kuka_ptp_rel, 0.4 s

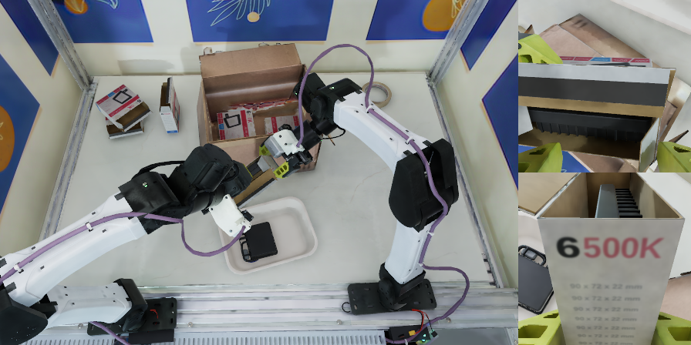R joints 25 105 92 -70 -54 -102, 272 -31 208, -29 77 -58, 81 51 28, 37. L joints -57 68 66 -47 -12 103, 209 50 246, 53 -43 -73, -25 75 -62, 50. Camera -175 18 942, 51 -3 -86, -7 -100 -1

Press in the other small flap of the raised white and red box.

R: PTP_REL {A1 0.03, A2 0.18, A3 0.21, A4 -0.17, A5 0.05, A6 -0.18}
R: GRIP(25.6)
L: PTP_REL {A1 1.30, A2 2.19, A3 -1.31, A4 2.74, A5 1.00, A6 1.43}
L: GRIP(50.2)
